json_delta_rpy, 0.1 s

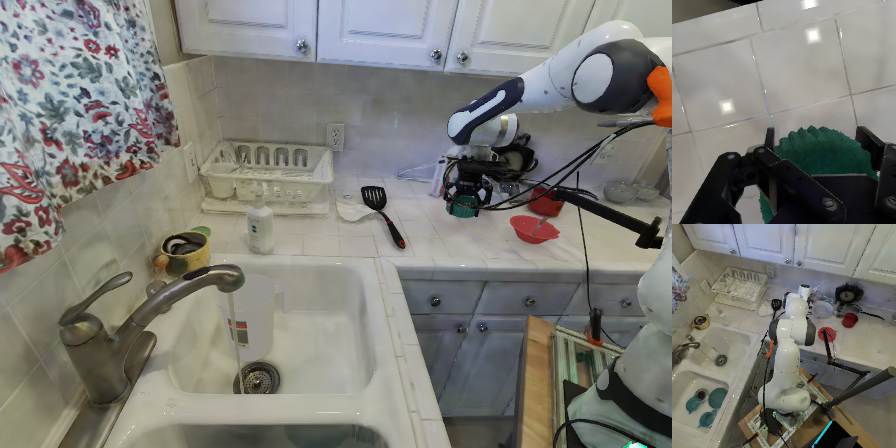R 379 -488 78, -12 21 -97, 94 34 -4, 77. Camera 312 532 569, 39 -76 -51, -87 -49 6

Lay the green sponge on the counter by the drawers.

{"arm": {"position": {"x": -1.6, "y": -2.3, "z": -14.1}, "grip": 0.71}}
